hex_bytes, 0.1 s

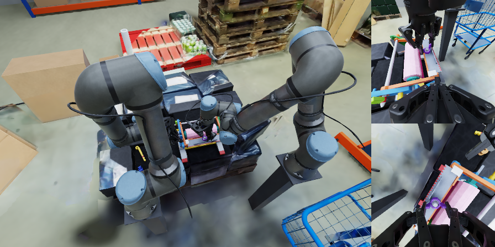R 109 934 612, 0 100 2, -69 -1 72, 54. L -35 929 579, 69 72 -3, -4 -1 -100, 0. Camera 1146, -1 79 61, 100 1 0

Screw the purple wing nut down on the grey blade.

8008008007FC8088F6D6F800800800800800800FFF
